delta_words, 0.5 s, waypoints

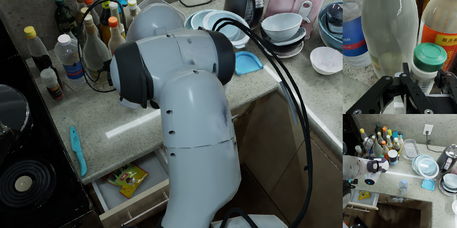R -193 950 827, -48 48 74, 84 0 54, 38. Camera 1030, 0 83 55, 100 0 0

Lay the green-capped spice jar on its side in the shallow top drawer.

R right 57 up 56 near 121 ccw 31 tipright 6 close 38
